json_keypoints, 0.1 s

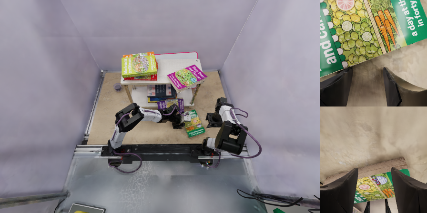R 186 -351 54, -1 -11 -99, -100 6 0, 53. L 191 -159 21, -5 -78 -63, -100 6 1, 50. Camera -176 -3 952, 49 1 -87, 0 -100 -1
{"right": {"points": [186.6, -337.0, 173.1, 221.9, -352.9, 53.9, 149.4, -348.6, 53.9]}, "left": {"points": [196.9, -65.9, 96.1, 156.2, -157.2, 21.2, 225.9, -161.1, 20.6]}}

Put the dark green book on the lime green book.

{"right": {"points": [210.2, -336.1, 177.8, 248.3, -348.0, 58.9, 175.7, -356.0, 58.9]}, "left": {"points": [195.3, -53.4, 126.3, 155.1, -143.9, 49.8, 225.7, -149.6, 52.2]}}
